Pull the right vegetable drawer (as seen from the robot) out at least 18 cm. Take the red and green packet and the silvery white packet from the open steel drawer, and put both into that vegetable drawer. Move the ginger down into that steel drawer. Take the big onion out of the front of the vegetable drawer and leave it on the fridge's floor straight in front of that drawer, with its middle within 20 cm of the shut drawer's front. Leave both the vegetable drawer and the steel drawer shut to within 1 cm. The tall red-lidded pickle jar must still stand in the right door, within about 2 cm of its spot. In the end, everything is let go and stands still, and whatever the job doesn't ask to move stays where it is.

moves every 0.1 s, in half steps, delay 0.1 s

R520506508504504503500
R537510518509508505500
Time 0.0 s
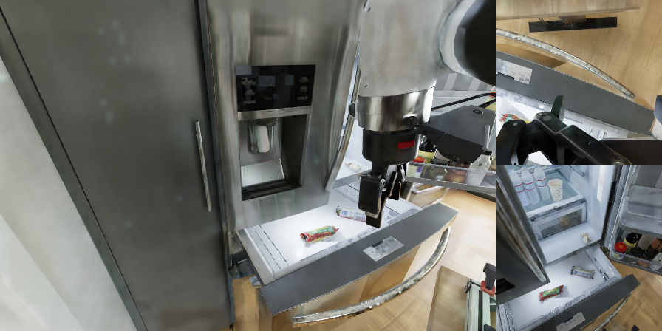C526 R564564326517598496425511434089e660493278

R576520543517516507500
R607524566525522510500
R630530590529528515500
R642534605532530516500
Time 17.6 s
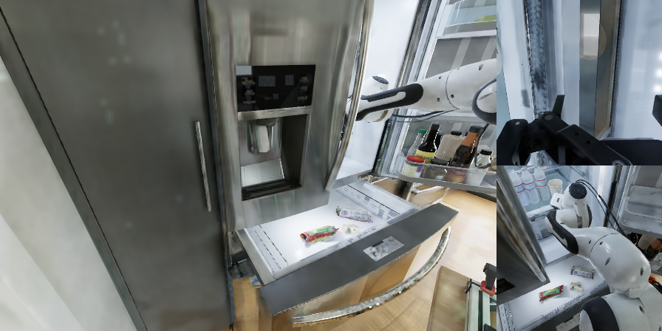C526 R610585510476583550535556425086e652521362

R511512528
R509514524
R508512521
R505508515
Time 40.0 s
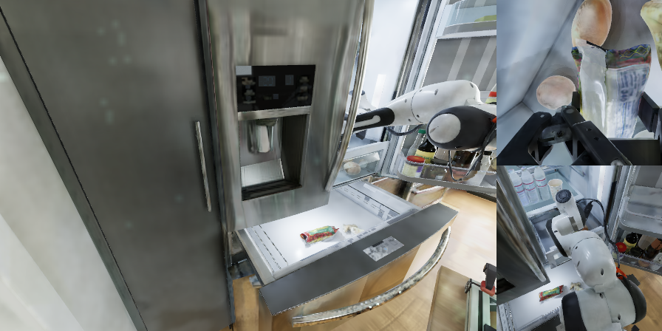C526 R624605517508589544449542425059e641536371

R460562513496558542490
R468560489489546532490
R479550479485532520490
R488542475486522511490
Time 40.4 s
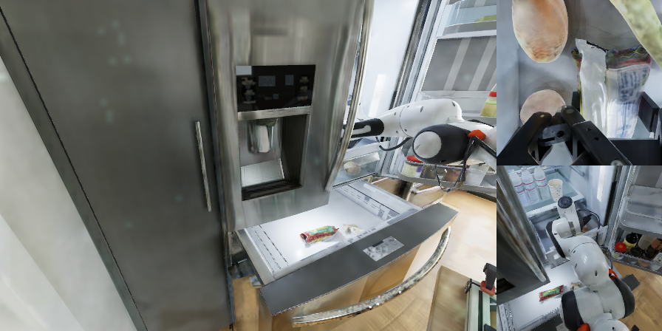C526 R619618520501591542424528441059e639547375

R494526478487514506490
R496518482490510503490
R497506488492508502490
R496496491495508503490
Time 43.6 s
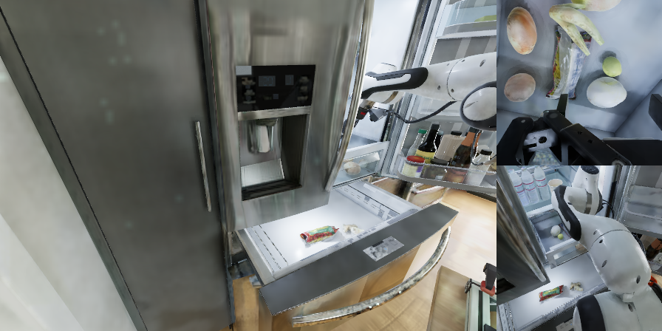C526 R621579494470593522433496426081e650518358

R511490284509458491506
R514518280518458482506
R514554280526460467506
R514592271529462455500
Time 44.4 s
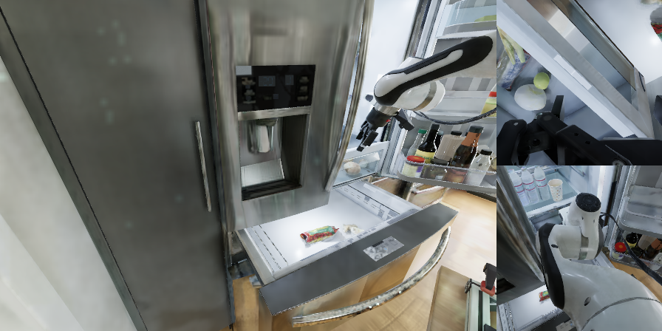C526 R617582451481593531467523409088e644493317

R468670398517454465500
R457656425511452477500
R450652442507450492500
R441654455504448503500
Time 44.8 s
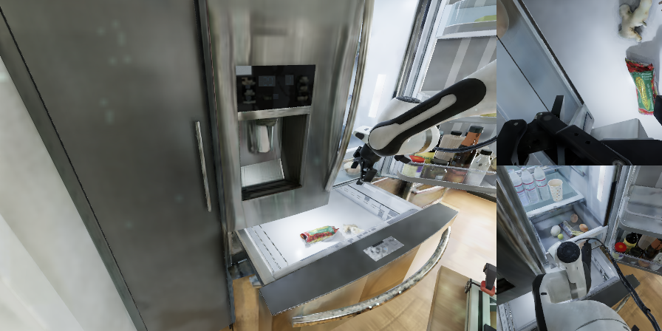C526 R610611433489594532494531405088e641493316

R437662462500450513500
R435666467497450521500
R441662475497456521500
R448656485496460520500
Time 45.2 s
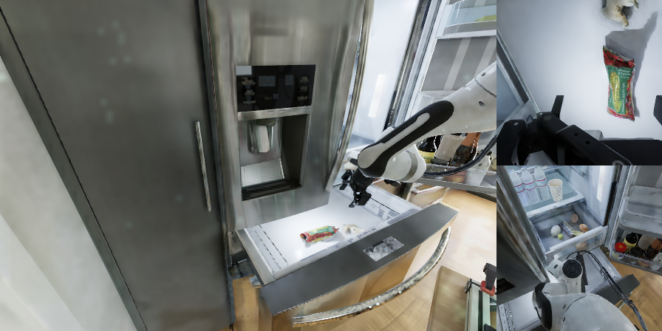C526 R601631427475594525512528405088e644497329

R456638497496468515500
R460622504498476514500
R467596505500482509500
R473576504501484506500
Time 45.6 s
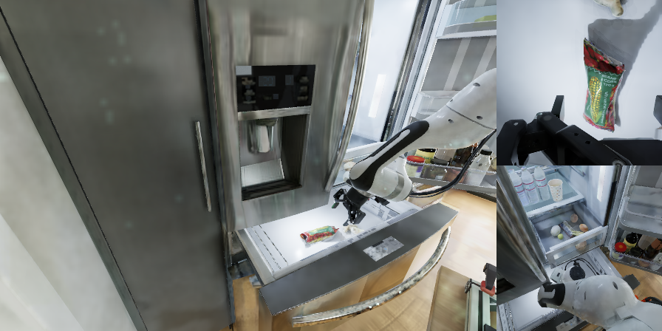C526 R595654424465593514523523406088e651508349

R485546505504488503500
R492524506506490499500
R496508506508492498500
R497500504508494498500
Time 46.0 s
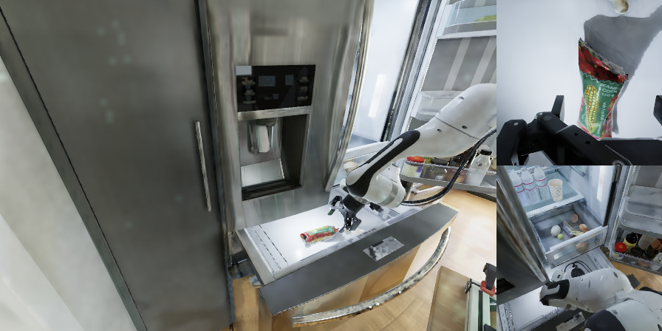C526 R594660424462592512525522406088e653514355

R499500503508494498500
R498500501508494498500
R498500496505494497500
R497502495
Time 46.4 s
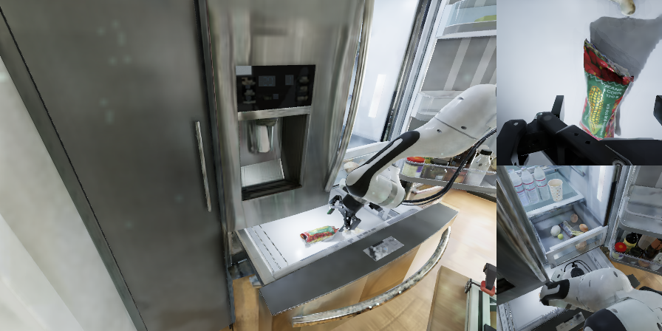C526 R594660425463592513527524407088e653514356

R498500492
R499500494
R500498496
hold
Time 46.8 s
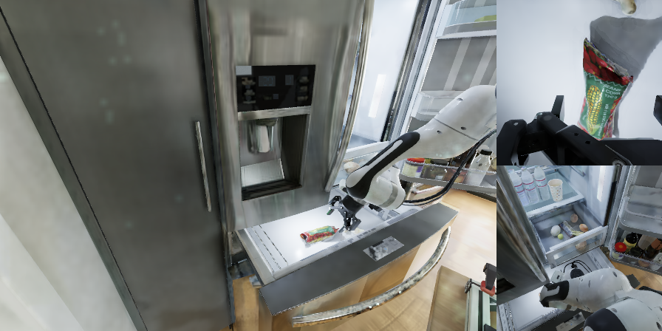C526 R593660425463592513528525407088e653515356

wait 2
R496508500498500505500
R488518499497500508500
R479534501494500516500
R473550504492500520500
R469558510491502522500
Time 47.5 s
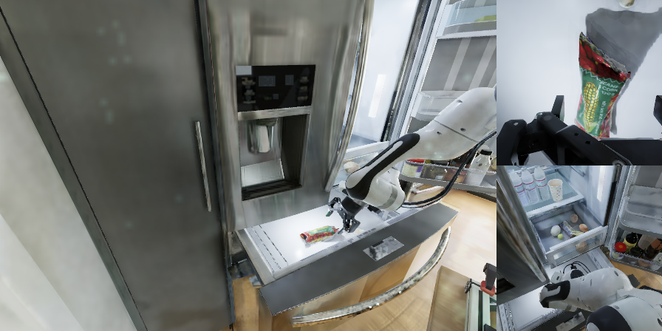C526 R591662423460591512528524407088e655517358

R468562517493502523500
R470558521494502520500
R472554520495502518500
R476546520496502515500
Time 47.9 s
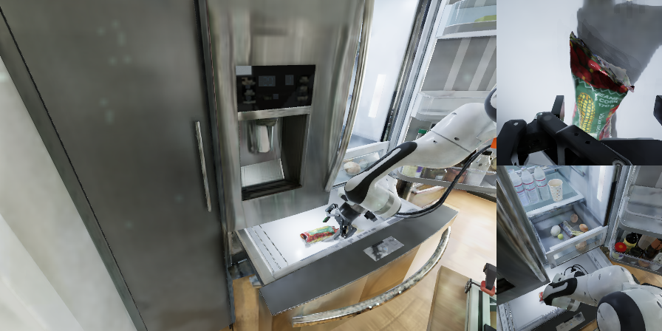C526 R588670422453588508526523406088e661526364

R478538519499502512500
R482530518500500509500
R485526516499500507500
R489518514499500507500
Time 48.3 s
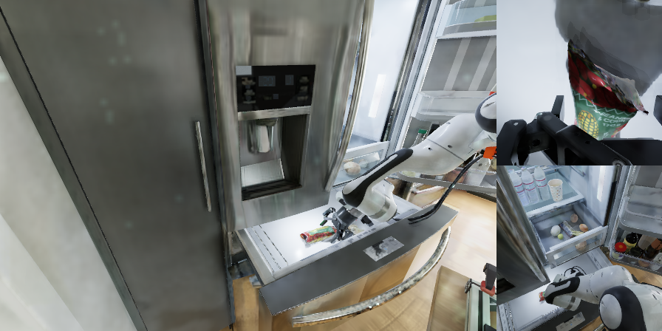C526 R586675423450586507525523406088e664532368

R494514514
R497510512500502504460
R498510510499502503460
R499506507499500503460e508510503
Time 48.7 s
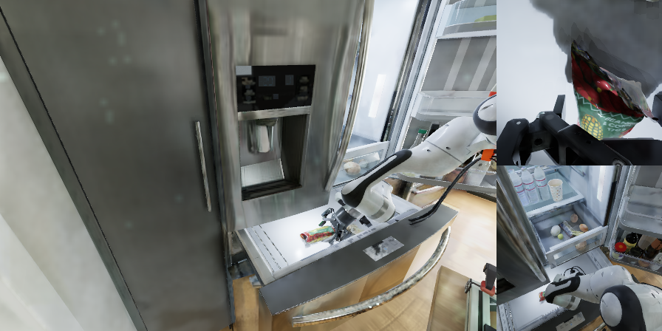C526 R585676424449586507525523406080e664534368

R503508505499500503460
R504508503498500501460
R504508500498502501460
R504508500496502502460
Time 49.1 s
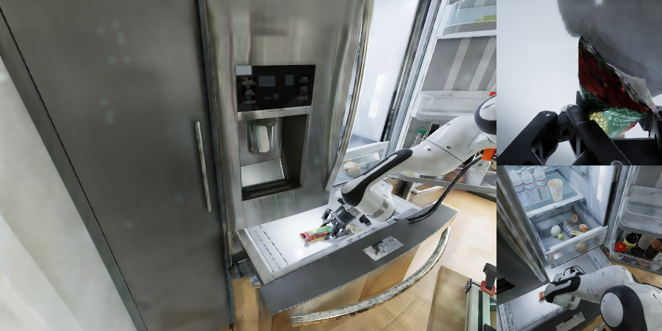C526 R584675425449585508525524406051e665534368

R504508500496502502460
R504508500496502502460
R504508500
R504508500
R504508500
R504508500
R504508500
R507488497
R510468493
R523436498
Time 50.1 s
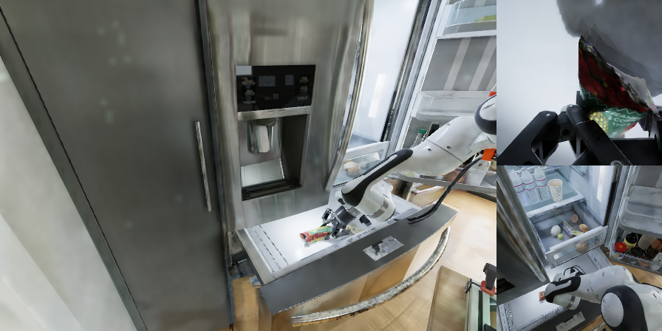C526 R585675425448585508525524406051e665533368

R533404500
R565376506496498495490
R593360509496496491490
R619358507496492487490
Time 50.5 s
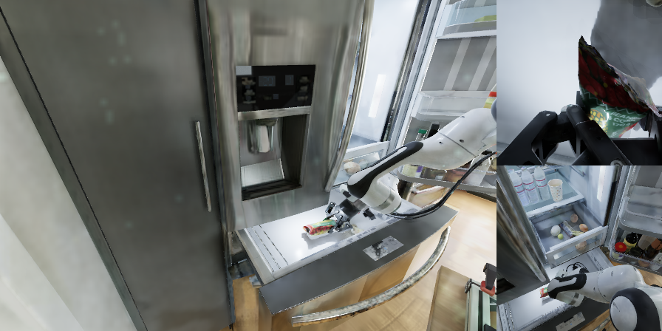C526 R590665428447584509524525406051e669528363

R632364503499488485490
R632366498501484484490
R627366497503480483490
R600354496504480485490
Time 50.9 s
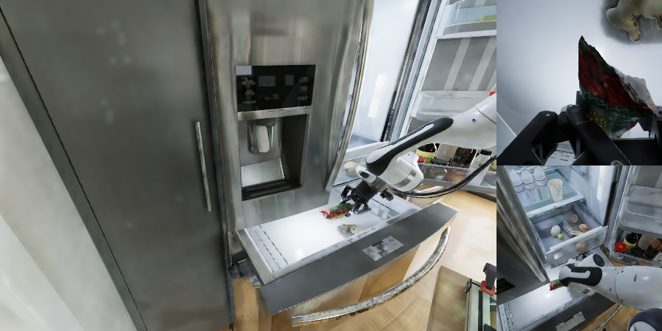C526 R609646433450586507528524407051e672513349

R572340498505480487490e452412386
R538324501504482489490
R518316505504484489490
R500314509504484489490
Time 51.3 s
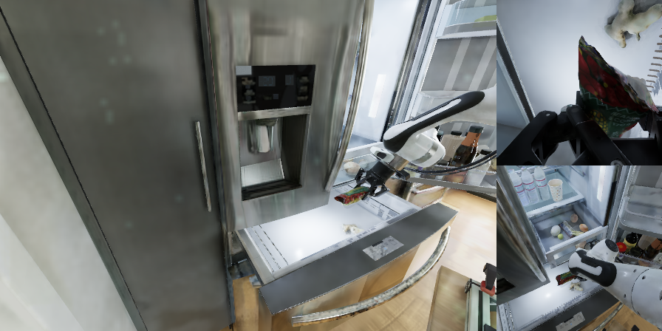C526 R621625435453588506536525410051e669502335

R491314513504484489490
R485314519505486491490
R481314525504486494490
R476322543503486496490
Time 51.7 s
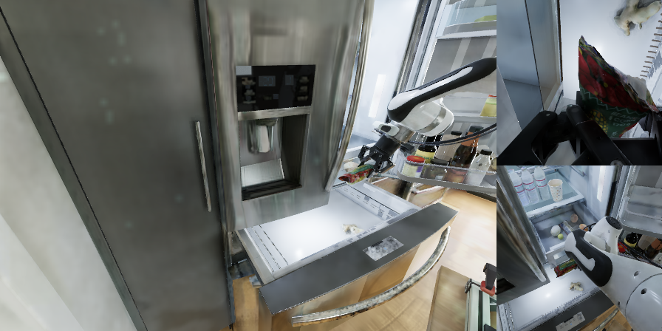C526 R621600439457590505543525413051e659496326

R469328559500488500490
R463358589495492504490
R455384615494496510490
R449430642492500515490e576596657
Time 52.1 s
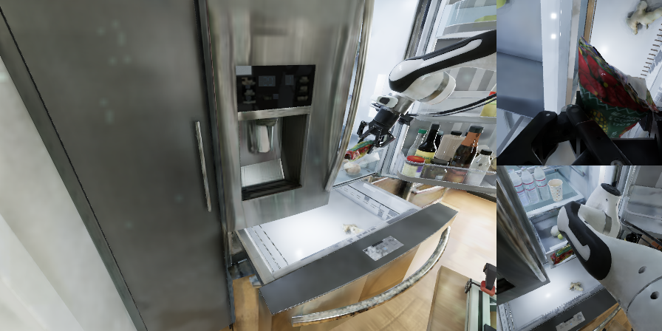C526 R619574450462592505550525417051e659498330

R447470661489500519490
R445516666490498516490
R443546667494494514490
R443580649498486510490
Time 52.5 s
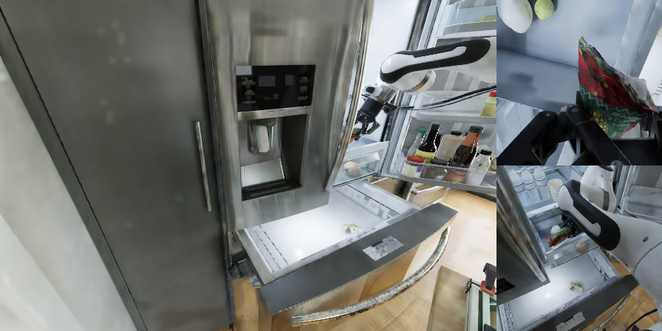C526 R614574473459591504550526417051e665513350

R445600631503480505490
R447614597504474503490
R449620569505472502490
R453608532499476503490
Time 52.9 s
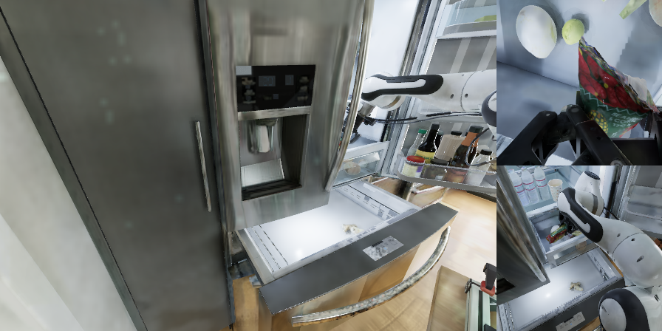C526 R609592487458591502556527422051e662531367

R458592505493482503490
R465574488491490504490
R472564478490494503490
R479552484494494501490
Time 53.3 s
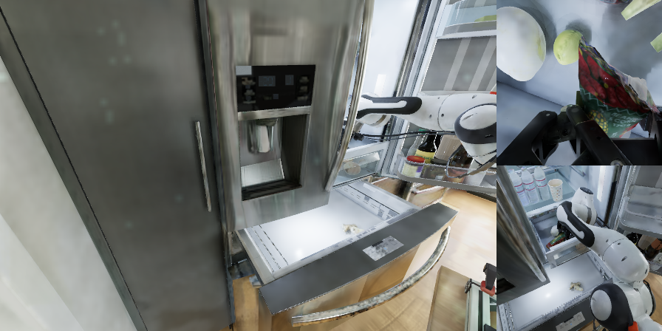C526 R604611488457590495561525425051e658544374

R481546489
R482532495
R480522501
R481506502
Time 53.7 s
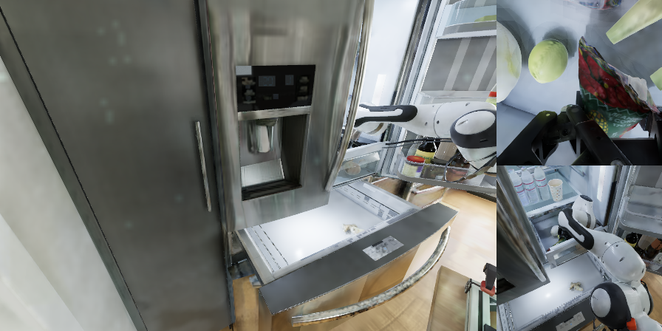C526 R604621486457590491561522424051e659547375

R481494502
R482486504
R482484504
R484484503
